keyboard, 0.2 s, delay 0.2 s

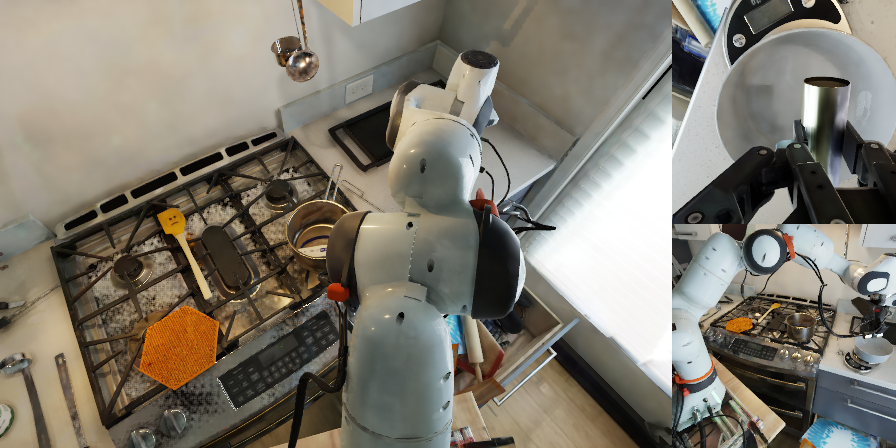R 279 734 647, 5 99 9, -87 -1 49, 30. Camera 903, 0 84 54, 100 0 0

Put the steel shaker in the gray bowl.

> d1 f22 x30
